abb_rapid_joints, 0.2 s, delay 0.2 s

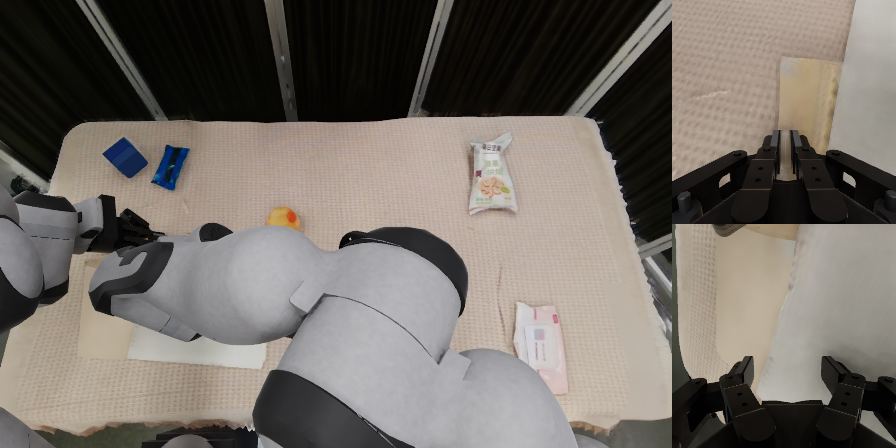R joints 37 41 25 -111 71 162 -77, 305 345 36, -20 61 -76, 24 -72 -65, 59. L joints 7 29 19 -129 -63 127 108, 465 366 22, 16 -58 -80, -97 -25 -1, 9. Camera 162 -36 873, 37 0 -93, -1 -100 0
T_ROB_R: MoveAbsJ [37.0,41.1,24.5,-111.3,70.9,162.5,-77.4], vmax, fine, tool0;
T_ROB_R: g_MoveTo 59.5;
T_ROB_L: MoveAbsJ [7.5,28.9,18.5,-129.4,-63.4,127.2,108.4], vmax, fine, tool0;
T_ROB_L: g_MoveTo 8.9;

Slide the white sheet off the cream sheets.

T_ROB_R: MoveAbsJ [29.3,33.4,28.6,-124.5,78.8,162.8,-88.1], vmax, fine, tool0;
T_ROB_R: g_MoveTo 60.0;
T_ROB_L: MoveAbsJ [7.4,29.1,18.5,-129.3,-62.9,126.9,108.4], vmax, fine, tool0;
T_ROB_L: g_MoveTo 0.1;
